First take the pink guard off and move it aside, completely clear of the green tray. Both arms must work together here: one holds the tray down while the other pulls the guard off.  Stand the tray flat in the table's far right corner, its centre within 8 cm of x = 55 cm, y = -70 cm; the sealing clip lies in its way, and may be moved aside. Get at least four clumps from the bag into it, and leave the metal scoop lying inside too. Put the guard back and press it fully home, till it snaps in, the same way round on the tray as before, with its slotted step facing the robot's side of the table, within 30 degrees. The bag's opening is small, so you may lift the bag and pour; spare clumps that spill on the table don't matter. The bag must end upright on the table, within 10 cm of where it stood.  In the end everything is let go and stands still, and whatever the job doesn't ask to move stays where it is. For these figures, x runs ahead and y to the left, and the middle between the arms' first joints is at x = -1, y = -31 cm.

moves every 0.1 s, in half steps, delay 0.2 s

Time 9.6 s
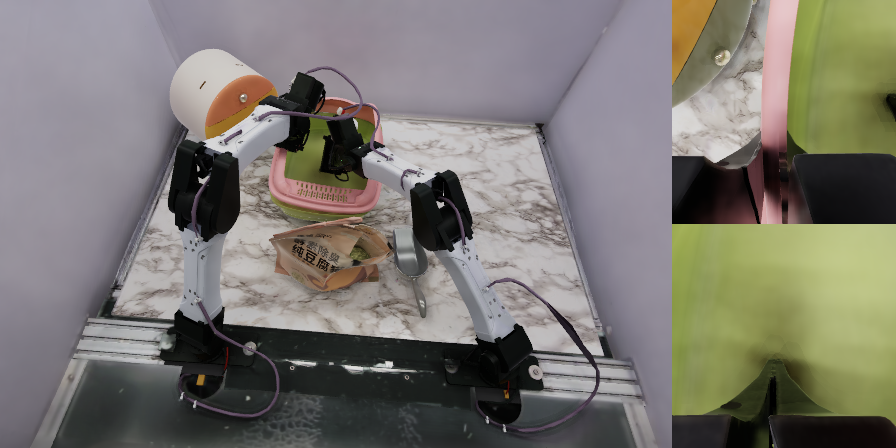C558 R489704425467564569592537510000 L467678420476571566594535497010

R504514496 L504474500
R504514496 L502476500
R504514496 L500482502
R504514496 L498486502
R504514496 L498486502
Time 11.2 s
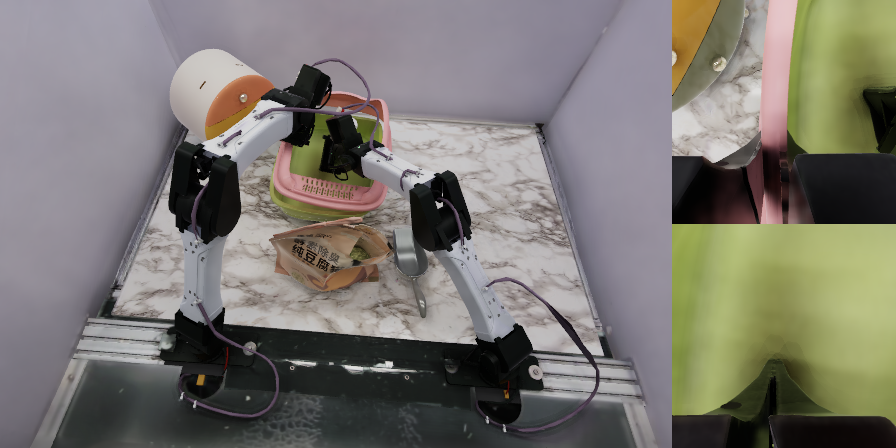C558 R489704425467564569592537510000 L471672420479570568594534494011

R504514496 L492518499
R504514496 L500518498
R504514496 L504518498
R504514496 L504518498
R508490495498500498500 L502518498
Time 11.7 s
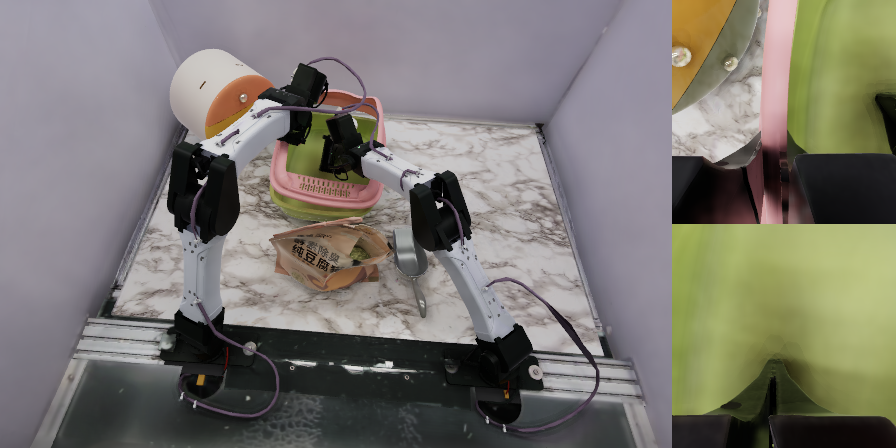C558 R489704425467564569592537510000 L469672420476569568594535497011

R512466495500500500500 L502516498
R525424490 L502510498
R537382487502500502500 L504502500
R551334491507502505500 L504500500
R557286505515504511500
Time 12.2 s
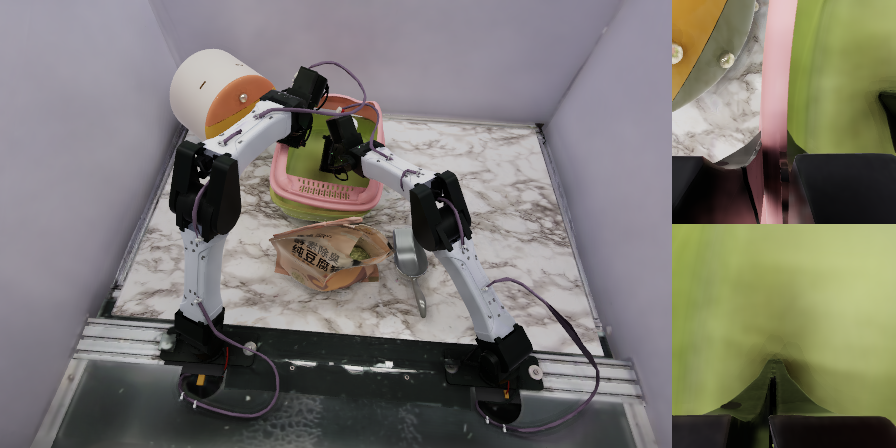C558 R490704423468566567593535510000 L469674420476570567593536496011

R553238529530504521500
R551196550543506530500
R553172557553508533500
R553160555559508535500
R574176541555510531514
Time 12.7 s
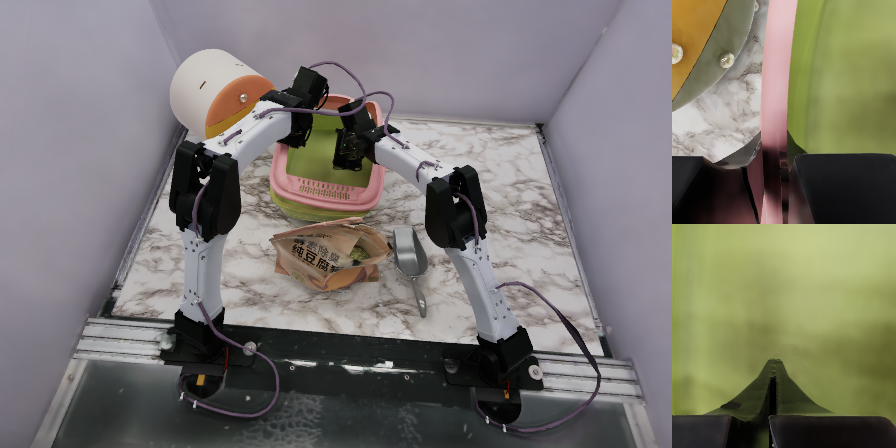C558 R501690422473571565594533504000 L469674420476570567593536496011

R593192532551512528507
R624254513532520517527 L504474500
R649308501517528511518 L508450501
R653356478499538512537 L502406496500500496490
R643384461489546517522 L495366490501500490490
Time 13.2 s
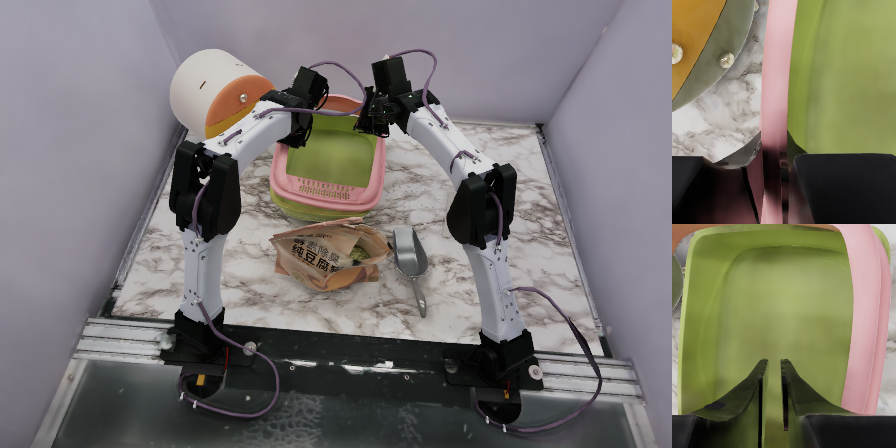C558 R519666426478566572593536496027 L469673420475571566593536496011

R636396450484558522531 L463348467500498482490
R652424448474570524517 L427332450503492470490
R668460447464580521519 L396332435509488461490
R684492447455586518510 L362314422514482455490
R694514442451590510508 L338290420528476449487
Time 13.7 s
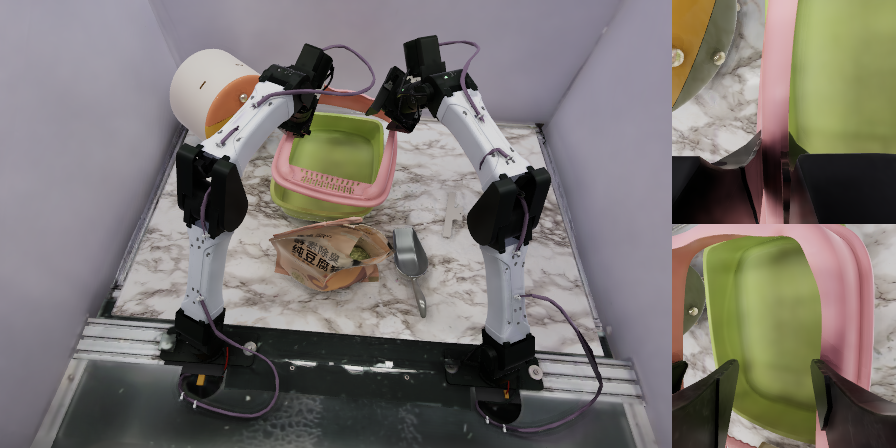C558 R526652418476570567581552474062 L474663414488580558594528481013

R666490443461590512500 L345304410530478451487
R702502444456602500500 L318334414528474457478
R741540452447614487500 L298334418533470461477
R775584455433626474500 L268348421531462469475
R500500500500500500500 L500500500500500500471
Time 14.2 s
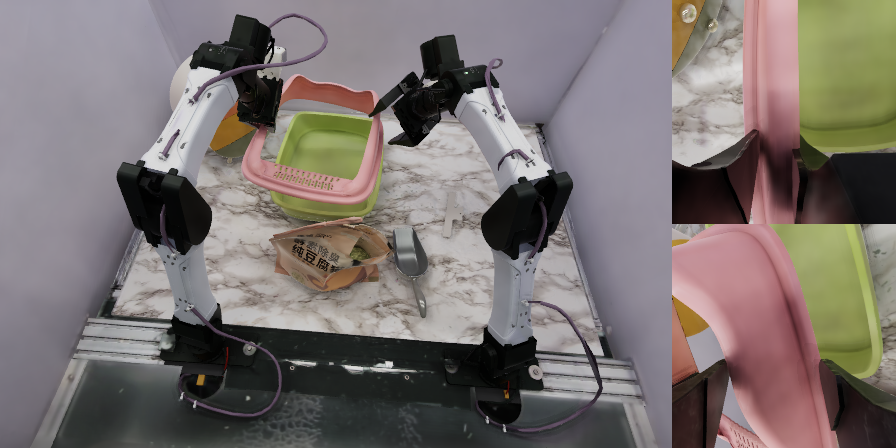C558 R524648405462578549559562448074 L462645402519581556597494476029

R500500500500500500500 L500500500500500500470
R382432507530464523500 L571498504504514500484
R382410503532468525500 L586506494500524498491
R458402524534488521500 L528498501502508496491
R504400542536502517500 L495488507504498496491
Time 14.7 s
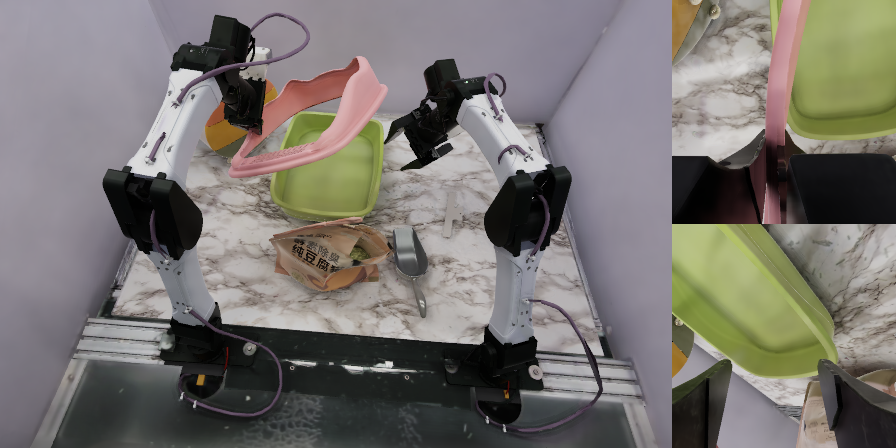C558 R528665399474592530557540428072 L463648401518583553596496474009

R510404543535504515500 L497486506
R499404538535502515500 L500486504
R495410533533500513500 L502486504
R494422521527498512500 L502486504
R495436511521498508500 L502486504
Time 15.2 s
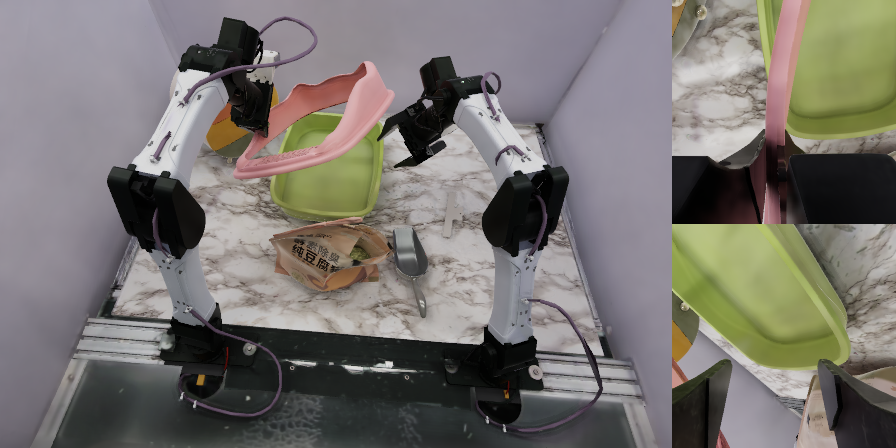C558 R531661404471589536554546430072 L462648401517583553597496475009

R498456502512500505500 L504486504
R500480500 L504488502
R502504500 L504490502
R502516500 L502494500
R502518498 L502496498
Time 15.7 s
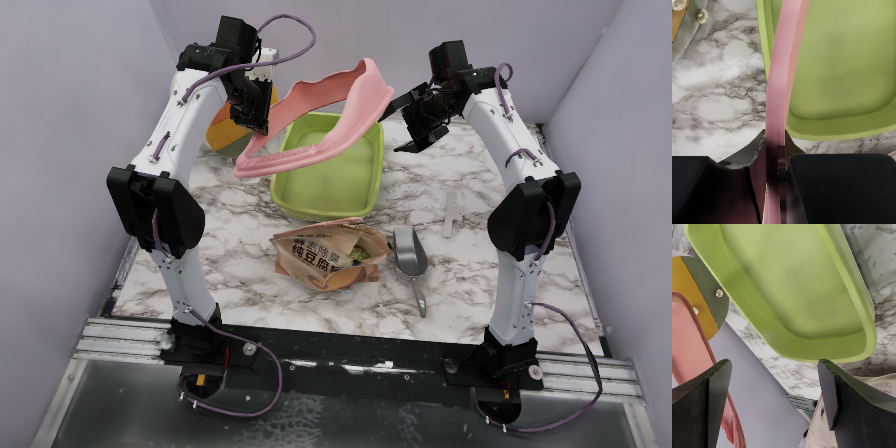C558 R530651405467583546553556436072 L462647402519582554597495475009

R500518498 L500496498
R502516500
R502516498
R520526494 L483482489
R535536489494502499500 L466468481
R570546476484518497500 L436446464504494496492
R597532465478534496500 L413430444505488491492
R607512460473548494500 L399420427509484489492
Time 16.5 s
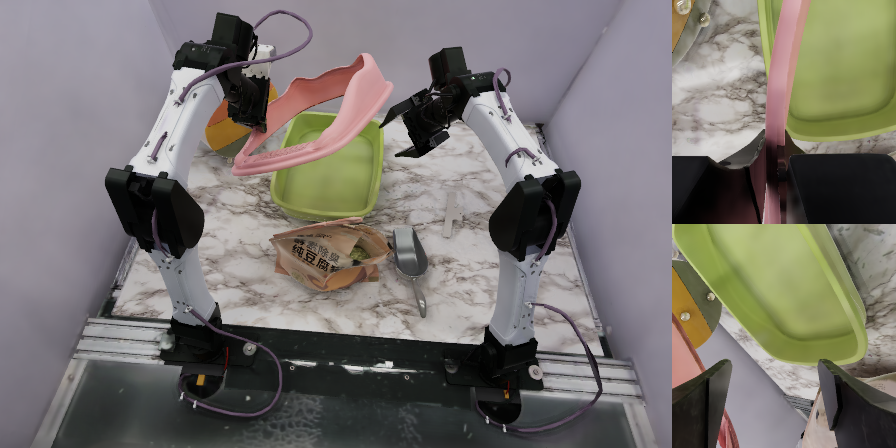C558 R534659403470586540552550431072 L459644402519581556597493477009

R606504456469558493500 L398418421511482487492
R606516446461564489500 L399434427511482487492
R611534436453568488500 L398458437507484489492
R612546428447568487500 L391486450503482492492
R614550425445568487500 L388504456501480494492
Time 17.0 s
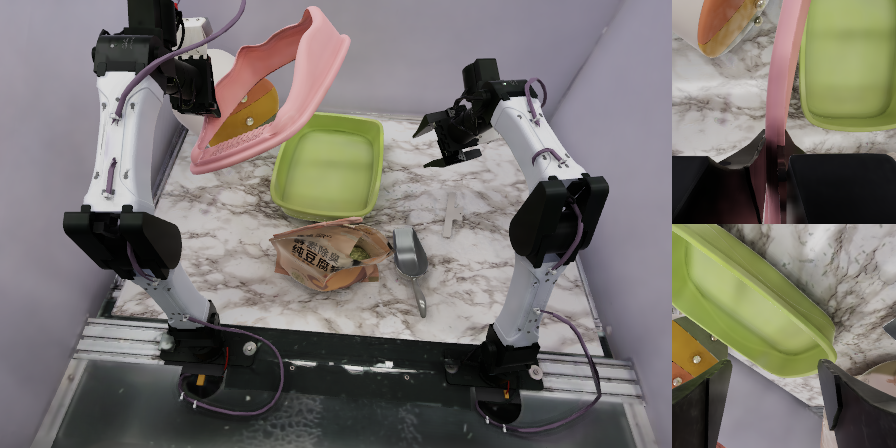C558 R553661399483593533528537411072 L436624392514570570599487493009

R606554428444568485500 L396518465501480494492
R596560431442568485500 L407516476504482496492
R575570437444562485500 L435512490506490497492
R559584442445558487500 L454508498508494497492
R540590452455542490500 L478512502
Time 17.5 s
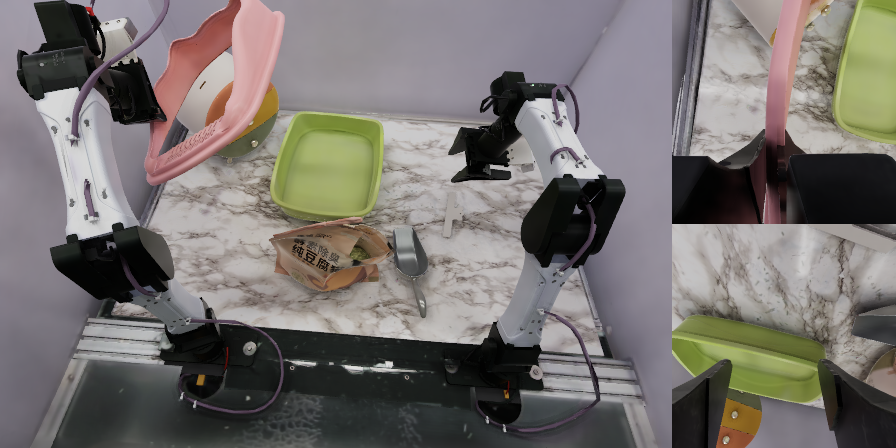C558 R572667393496599513491512401072 L414623386503566575598483512009

R528588459463528491500 L494514501
R519566466473516492500 L502512500500506500492
R516542478481510492500 L504512500498506500492
R514532483485508493500 L504514500498506500492
R513530483485506493500 L502514500496506500492
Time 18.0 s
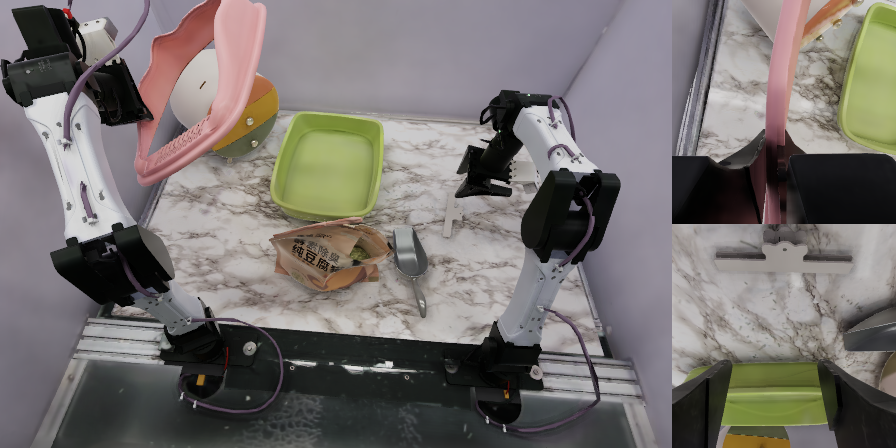C558 R576676390498600499477498403072 L411622386502564577597481513009

R512530481485506493500 L502514498
R510530479485506493500 L502510498
R510528481485504493500 L500510498
R507518485490502497500 L500508498
R503508490494502499500 L500506498
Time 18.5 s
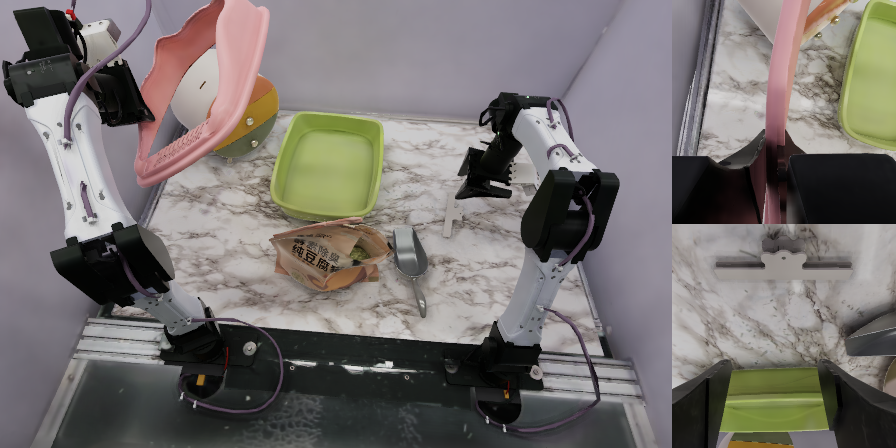C558 R577679389500600496474496403072 L411624386504564577598482510009

R501500492 L500504498
R499496492 L500504498
R500494496
R498496496
R498496498
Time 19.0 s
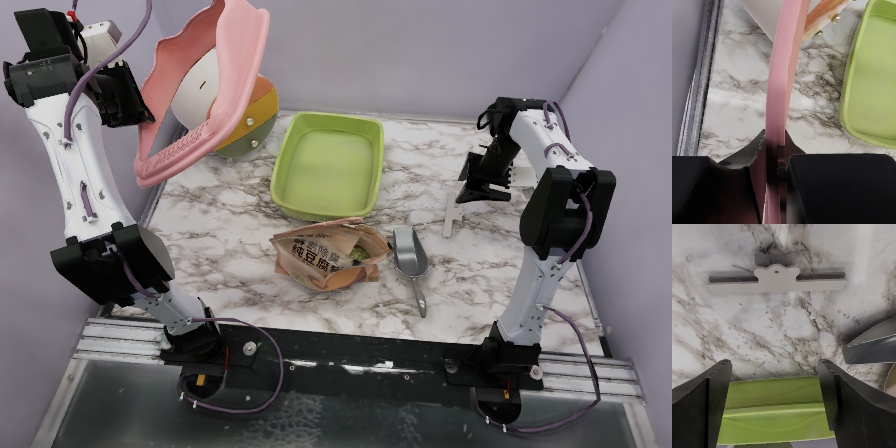C558 R577681388501600493473493404072 L411624386504564576598482510009

R498496500
R498494500
R498494502
R498494502
R498494502
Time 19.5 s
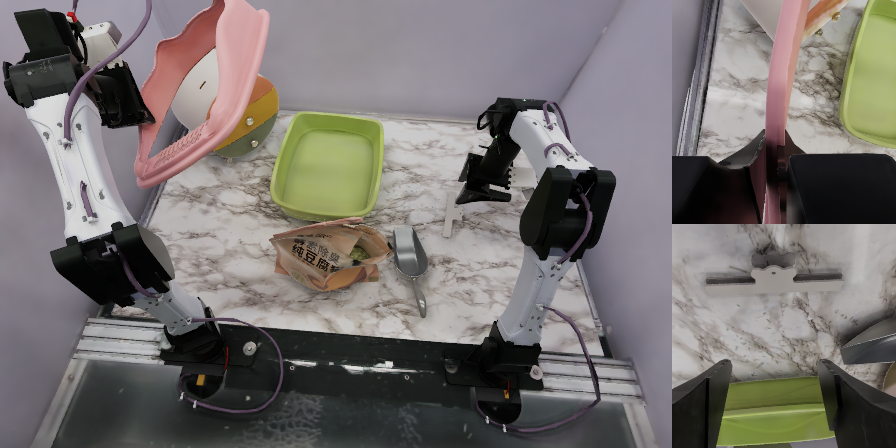C558 R577681388501600492473493404072 L411624386504565576598482511009

R498494502
R500494502
R508514497502498500500
R516534495
R523570492506496497500
R528592497512494497500
R525588510516492497500
R522574524520492496500
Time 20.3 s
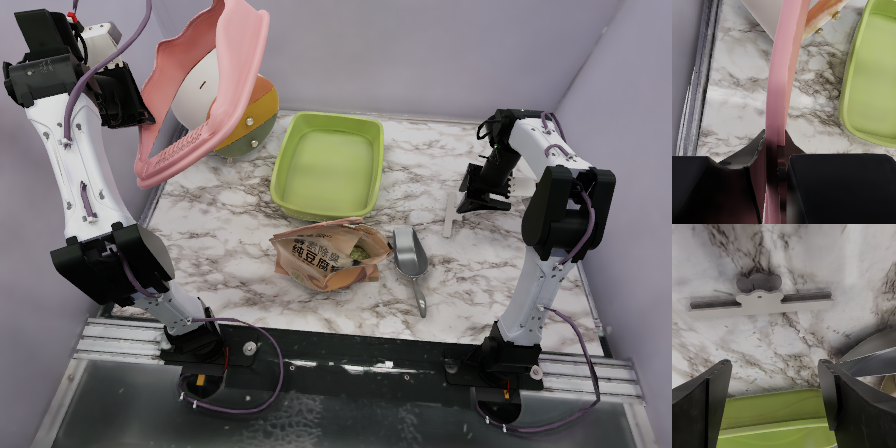C558 R580691383500599487472488405072 L411624386504565576598482511009

R517548535520494496500
R513540531516494497500
R508526525512494497500
R505520516508494497500
R505518510504494498500
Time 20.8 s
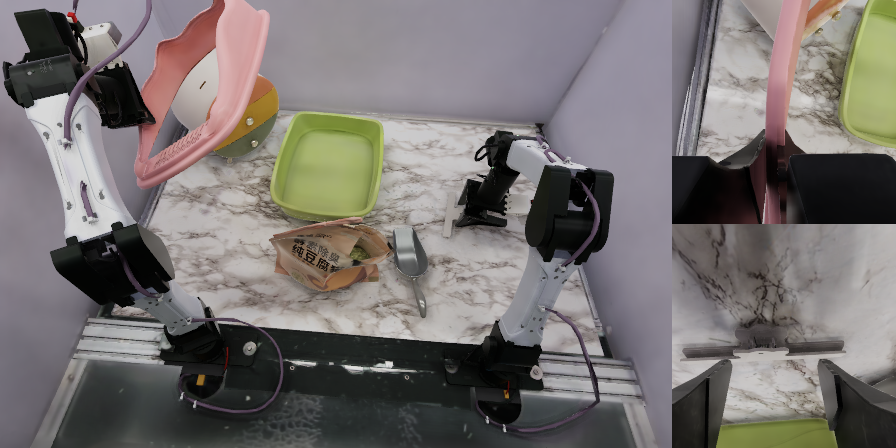C558 R582701384501600493473494404072 L411624386504565576598482511009

R505516506
R505514506
R504514504
R504514504
R504514502
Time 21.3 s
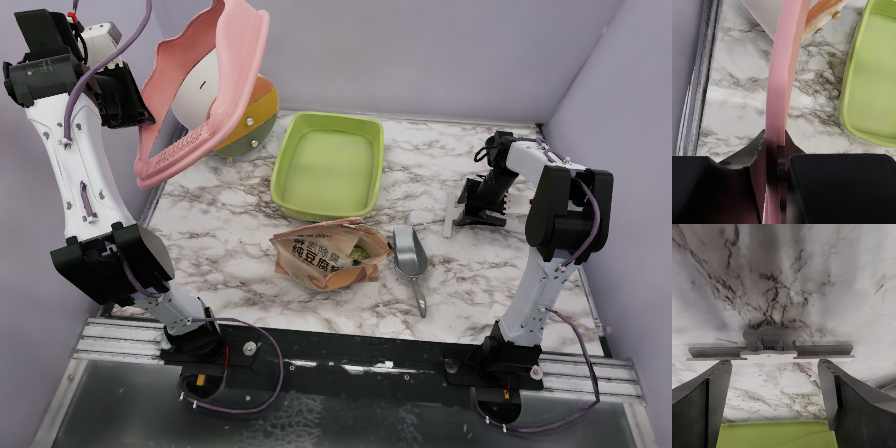C558 R582701385501600496474496403072 L411624386504565576598481511009

R502512498
R502508498
hold
hold
hold
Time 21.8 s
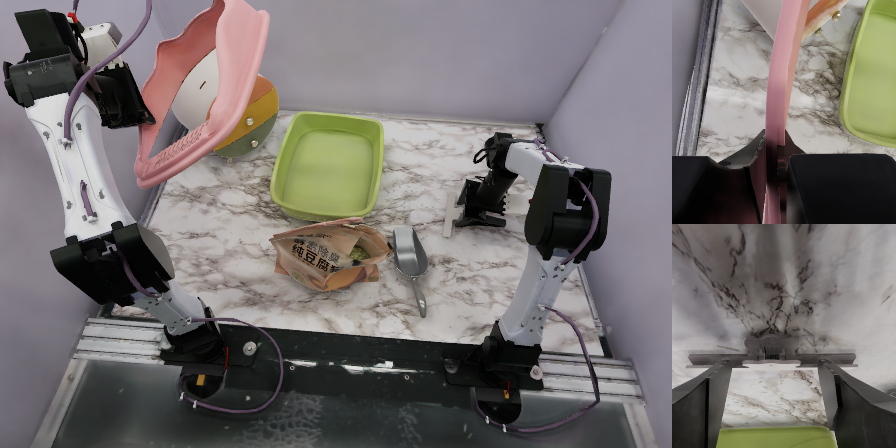C558 R583703385502600495476496403072 L411624386504565576598481511009

R500498500500502500460
R500498500500502500460
R500500500500502500460
R500500500500502500460
R500498500500502500460
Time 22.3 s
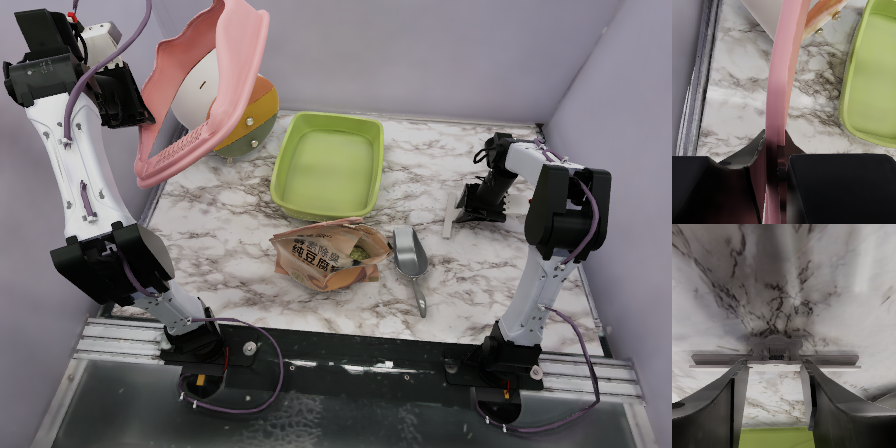C558 R583703385502600495476496403043 L411624386504565576598482511009

R500498500500500500460
R500476498
R498452496
R495424470502482500490
R491400447504466500490
R487396421506450501490
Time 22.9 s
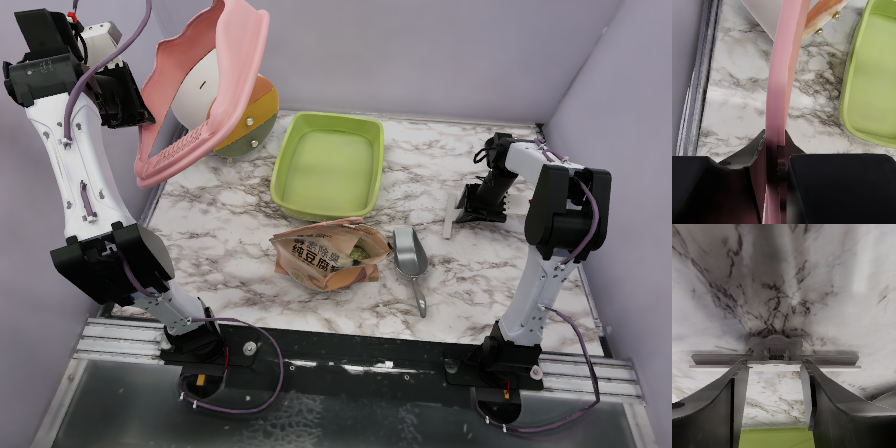C558 R582702384502600493476493403043 L411624386504565576598482511009

R483406399506440501490
R480446373502434502490
R478480363498432502490
R481510375500430502490
R481526399504430502490
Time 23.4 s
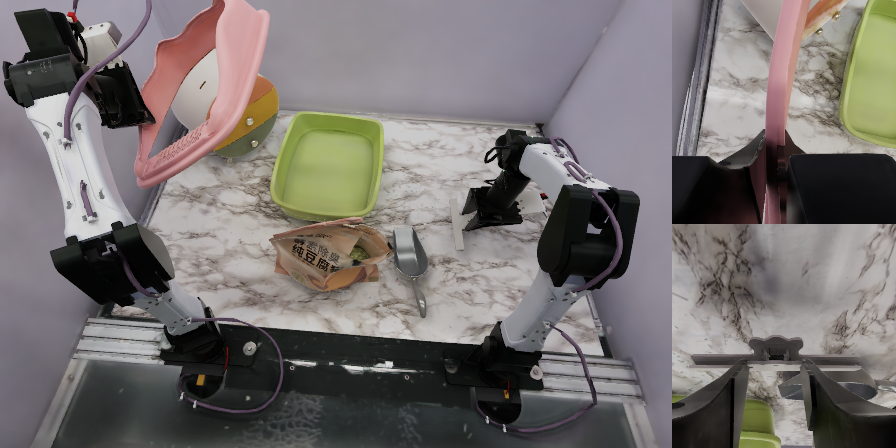C558 R580690365503600495506494400044 L411624386504565576598482511009

R484540437508438501490
R487550465512448501490
R489546493514464501490
R493538509516476501490
R496516520516484501490
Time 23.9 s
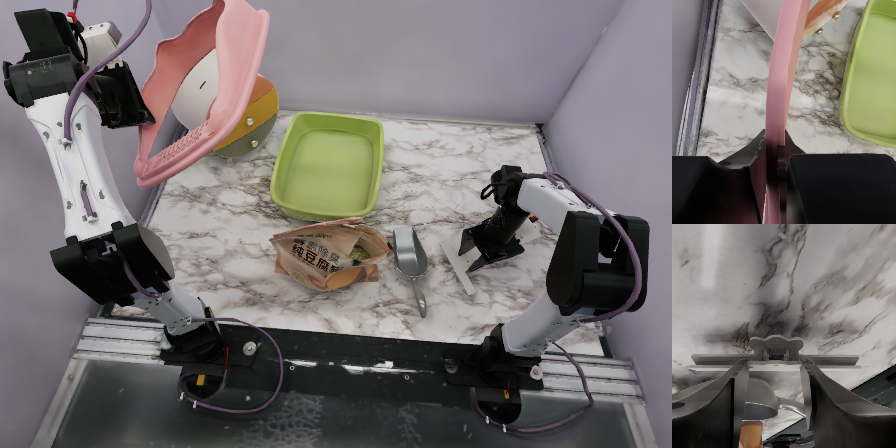C558 R578700346504599490536490407044 L411624386504565576598482511009

R496504522514488501490
R493498517510492501490
R493496511508492501490
R493496509506494501490
R493496507504494502490
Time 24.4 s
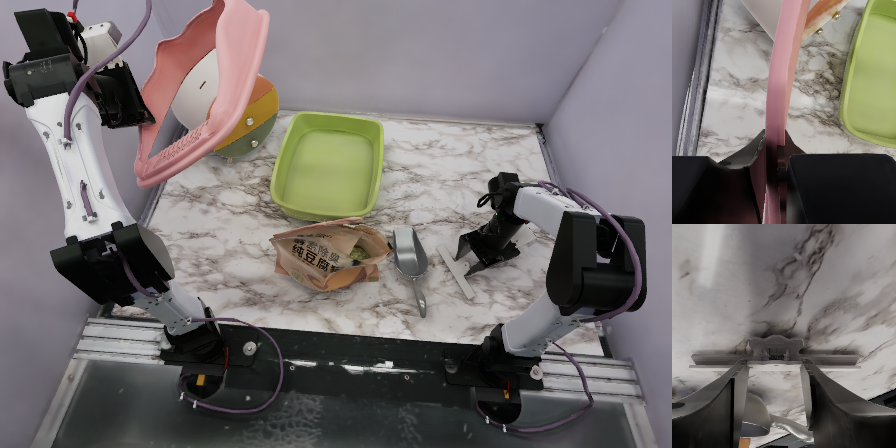C558 R578702347504600496540494409044 L411624386504565576598482511009

R492496505504494502490
R494496503
R496496502
R496496502
R498496500
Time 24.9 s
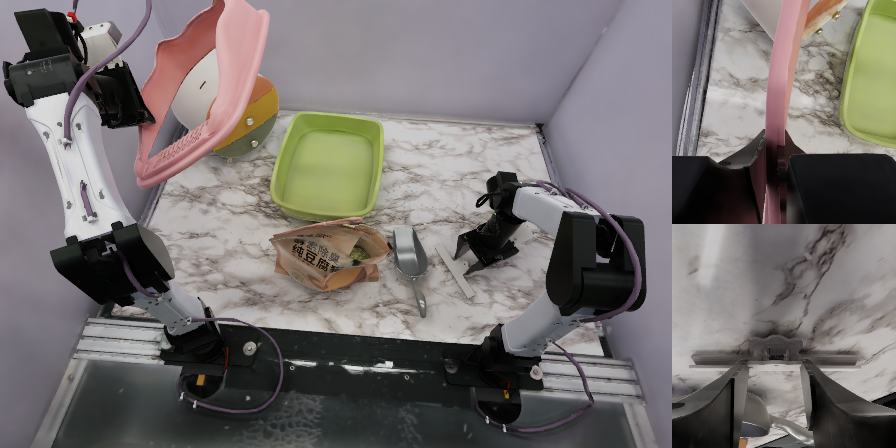C558 R577702348504600497543495410044 L411624386504565576598482511009

R498496500
R498496500
R498496500
hold
hold
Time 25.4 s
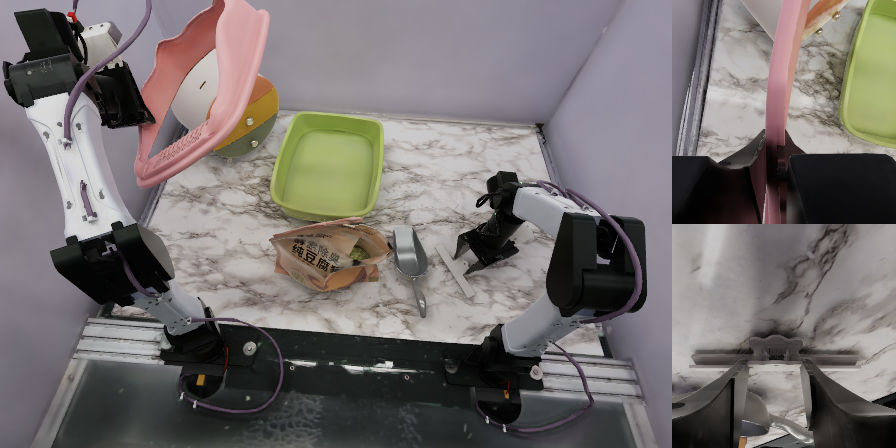C558 R577702348504600498543496410044 L411624386504565576598482511009

hold
hold
R500500500500502500524
R500500500500502500524
R500500500500502500523
hold
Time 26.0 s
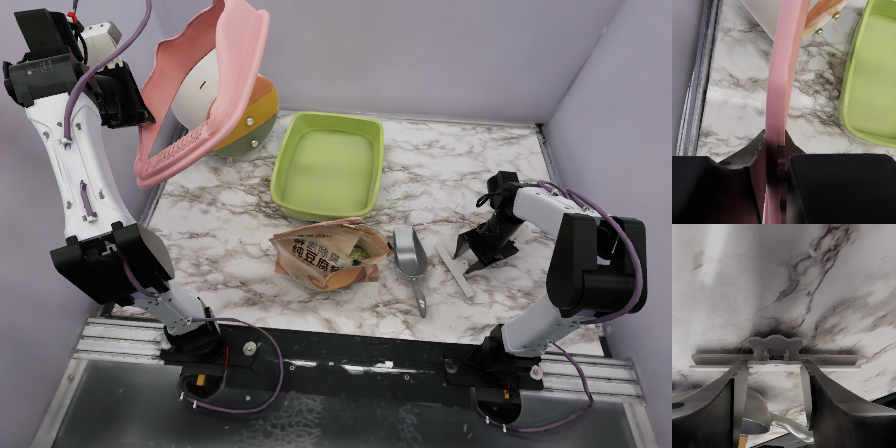C558 R577702348504600498543497410064 L411624386504565576598482511009

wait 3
R500478500
R500452500
R485418493506484495500
R471392489513466491500
R456400478523448484493
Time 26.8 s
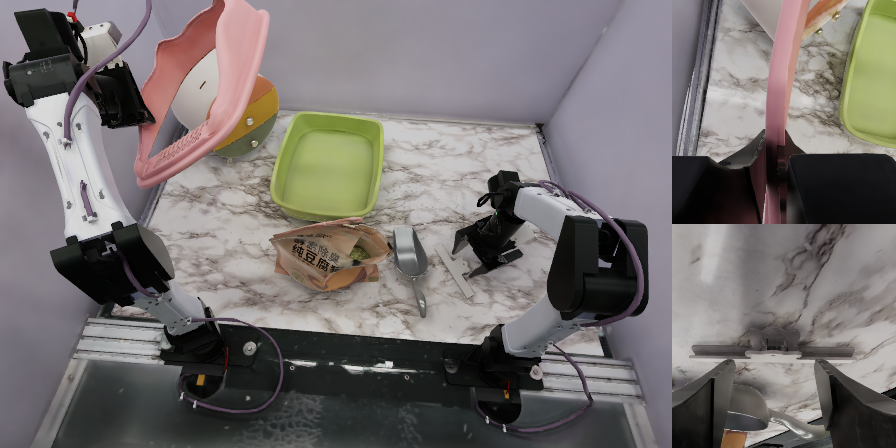C558 R576696347504600500545498411066 L411624386504565576598482511009

R455422464524436478493
R462450455524432474490
R468470453524432472495
R469486451524432472492
R470490453526432472495
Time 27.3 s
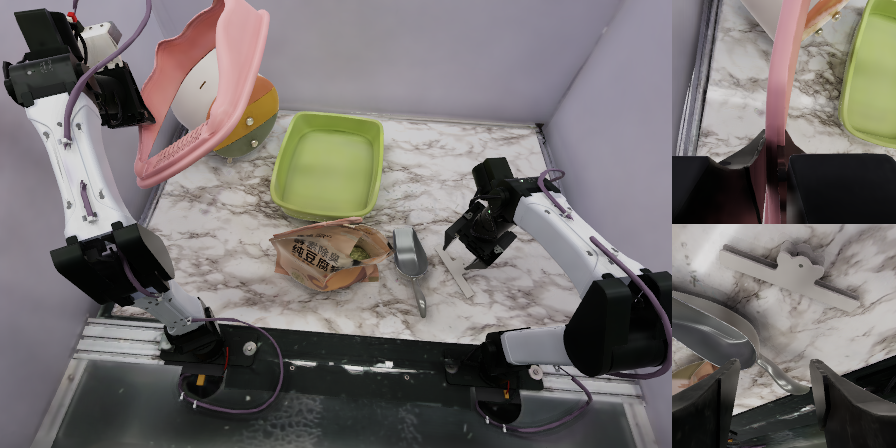C558 R564682340507598520574509433056 L411624386504565576598482511009

R466492457530432471500
R462494461532432473500
R459498466534434473500
R455498472536438475500
R460498480536448479500
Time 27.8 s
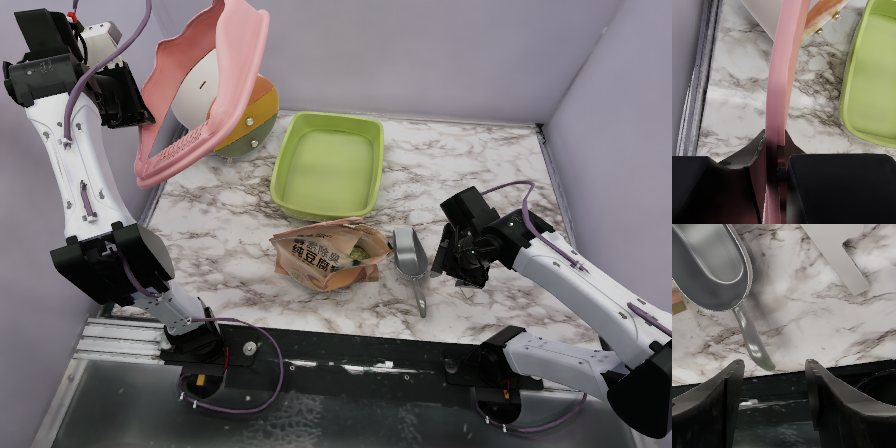C558 R555681325503592538597507477051 L411624386504565576598482511009

R463496487534458481500
R474494500529474485500
R481494510525484488500
R490496519519496492500
R496498522516502495500
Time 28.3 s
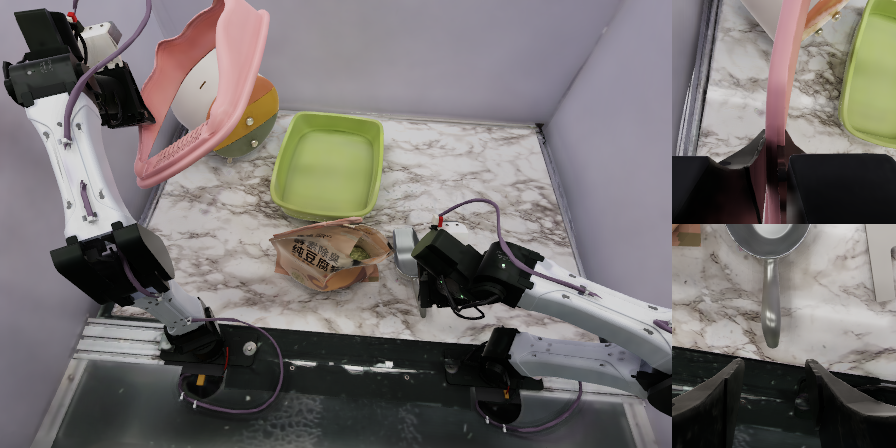C558 R548682317496586551599499510051 L411624386504565576598482511009

R498498522512504497500
R496498520512506497500
R496498520510504497500
R496496520510504497500
R495498516508504497500
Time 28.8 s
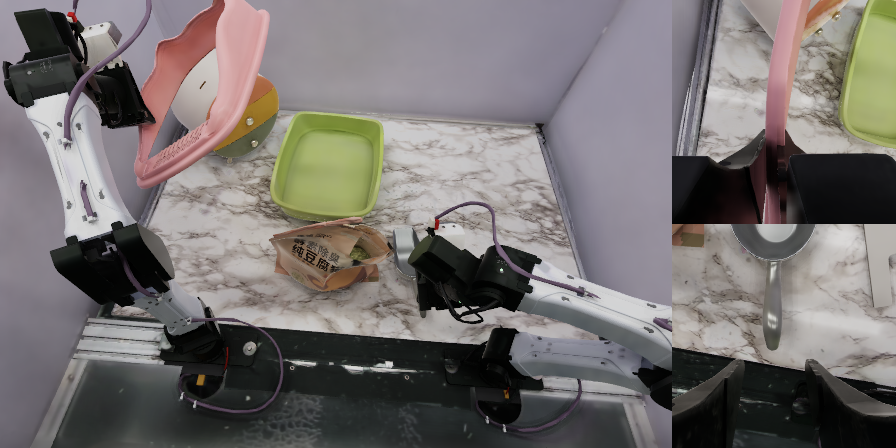C558 R548682317496584553599497511051 L411624386504565576598482511009

R497498512506502499500
R497498508
R498498502
hold
hold
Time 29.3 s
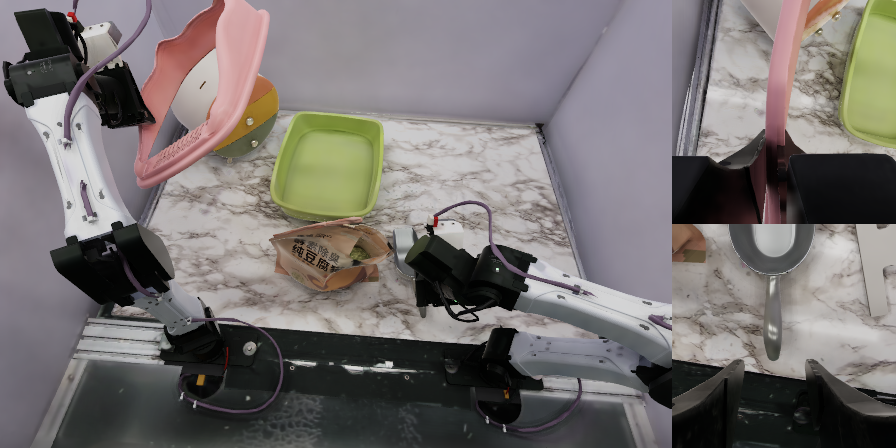C558 R548682320498582557599496509051 L411624386504565576598482511009

hold
R499520506
R495538512498502500500
R492570525
R487590535
R483590536
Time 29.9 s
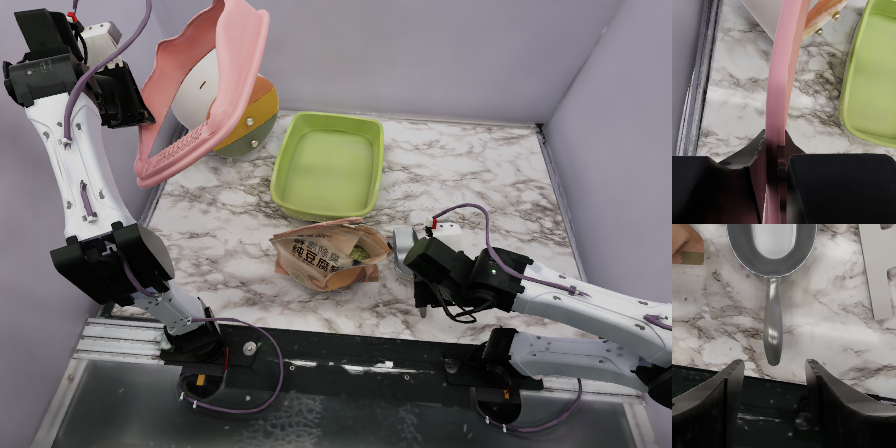C558 R548686321499582557600495508051 L411624386504565576598482511009

R477576532501496506500
R470548529503494510500
R470534523503494512500
R475518514501494510500
R481510508499494508500
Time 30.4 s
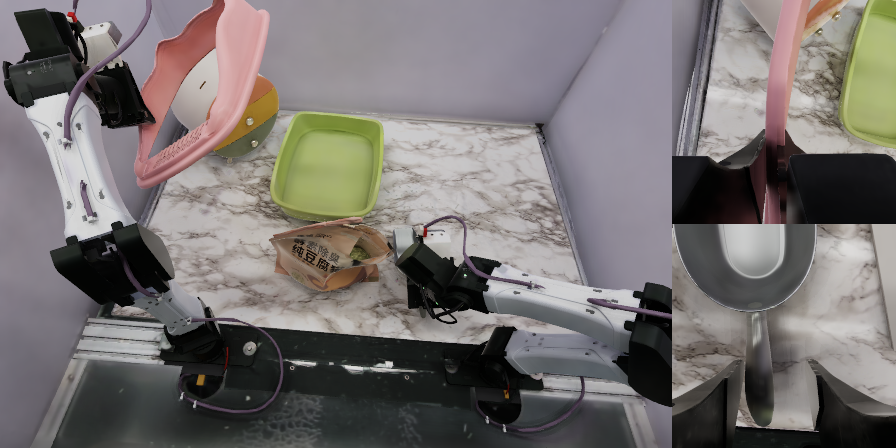C558 R548701326503582557600492506051 L411624386504565576598482511009

R486504503497494506500
R490504499494494505500
R494506497494496503500
R493506495494496503500
R495506494494496503460
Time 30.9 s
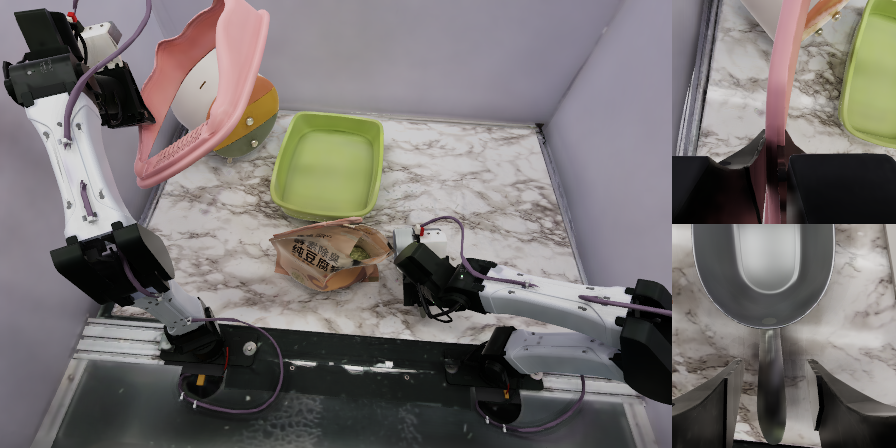C558 R546702327500581558600495507051 L411624386504565576598482511009

R496504496496498502460
R498502496498498500462
R500502498498498500482
R500502498498500500482
R502502498498500500482
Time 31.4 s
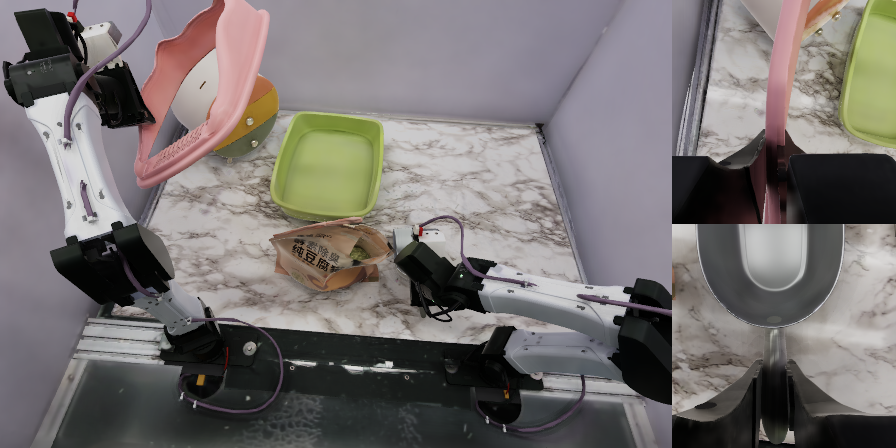C558 R546702327499582557600496508019 L411624386504565576598482511009

R500476498
R500450500
R500406520497500510490
R500364546500502522490
R488348587503504530490
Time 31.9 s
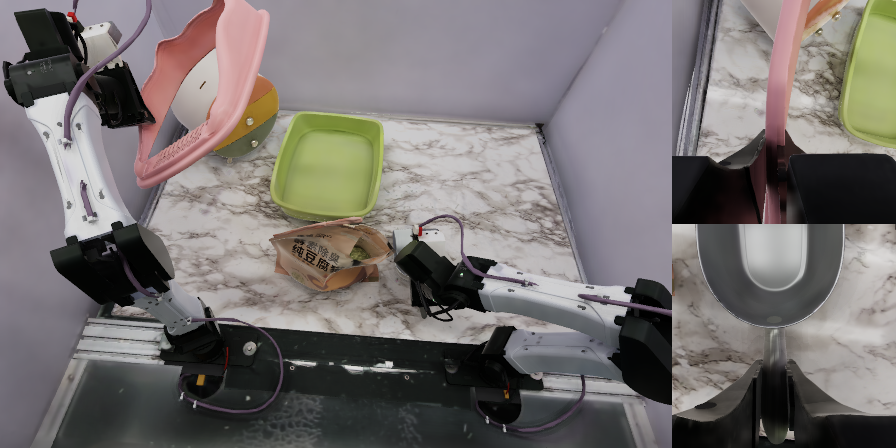C558 R546700326499584554599496509019 L411624386504565576598482511009

R478354606501500528490
R460382614496494518490
R448402617493492511490
R430418615495488507490
R422420614498488504490
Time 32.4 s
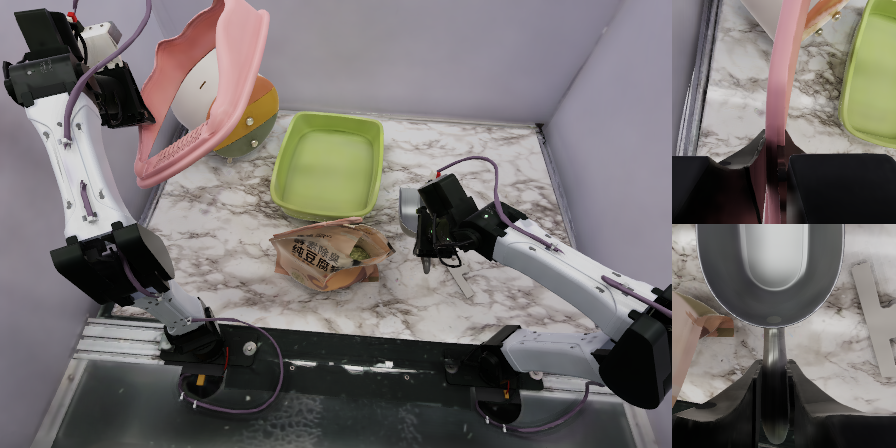C558 R542676350490585551599511502019 L411624386504565576598482511009

R418434610500490502490
R417448606502494498490
R419472600499498492490
R416490594499498488490
R422516589500502482490
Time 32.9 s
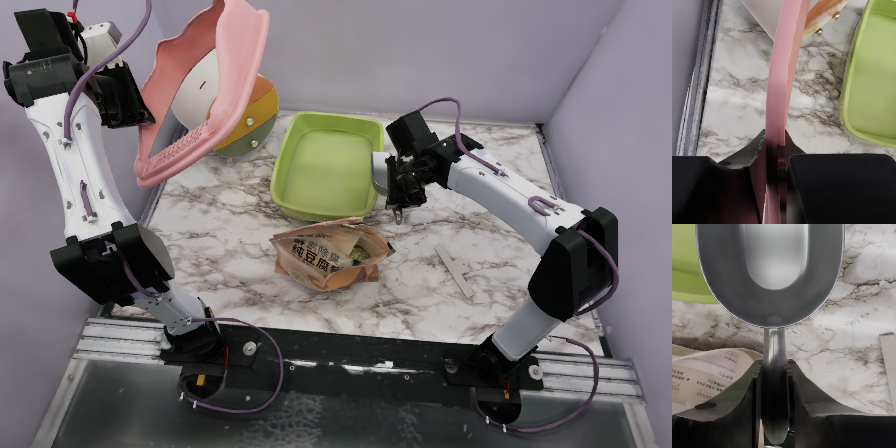C558 R527670371488587547599511506019 L411624386504565576598482511009

R432532587502506478490
R443554585504512476490
R449566585506514475490
R455572582512518479490
R457570582518518482490
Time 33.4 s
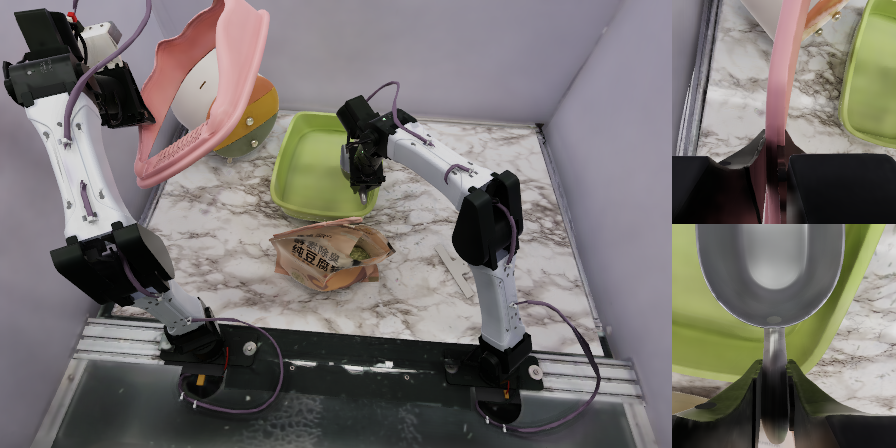C558 R511684389497591542600500507019 L411624386504565576598482511009

R461550576527516491490
R462528574534514503490
R473508557533512507490
R482512544527510506490
R489502531520508504490
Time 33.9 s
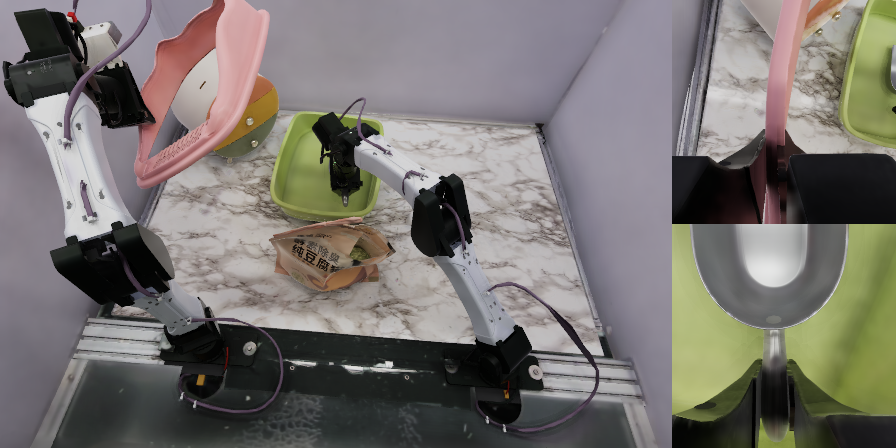C558 R504701400504588548600495502019 L411624386504565576598482511009

R494494519514508501490
R497488508510506499490
R498484504508506499490
R498484504508506499490
R498484504508506499490
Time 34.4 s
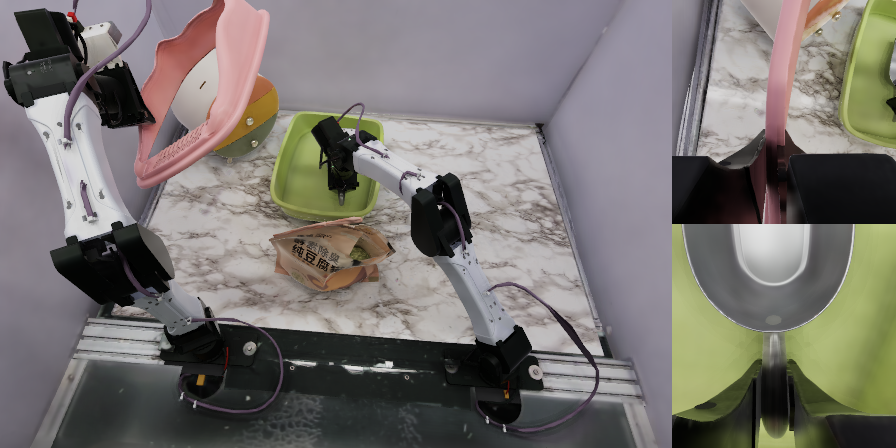C558 R503703404503585553600496500019 L411624386504565576598482511009

R500484502506506499490
R500484502506504499490
R500484502
R500484502
R502484502
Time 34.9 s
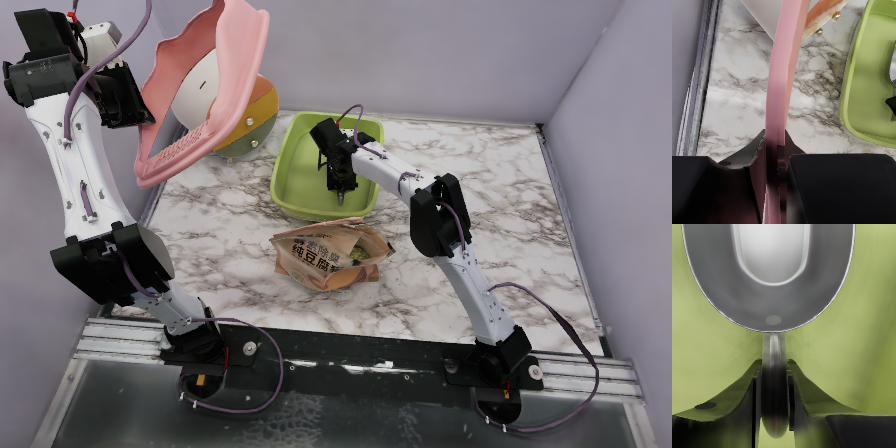C558 R503704404505583555600495498019 L411624386504565576598482511009

R502484502
R502484502
R500484502
R500484502
R500484502502500502528
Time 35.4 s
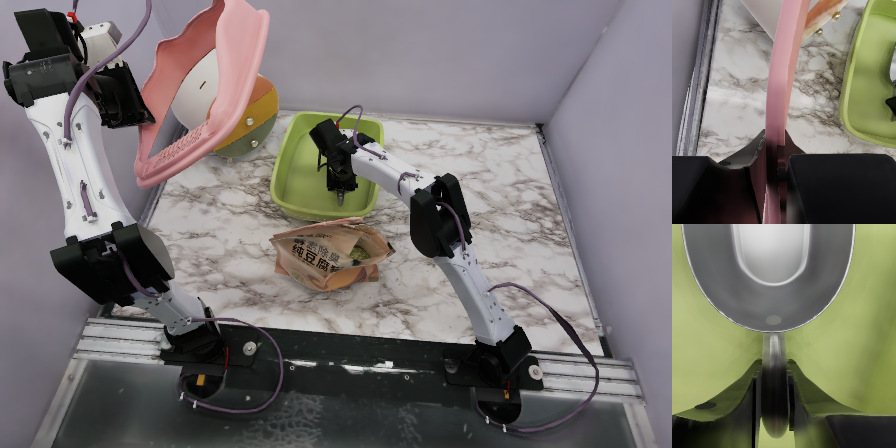C558 R503704404505583555600495498019 L411624386504565576598482511009

R498484504502500502528
R498488504502500502526
hold
R500506502
R500508502
R500508502
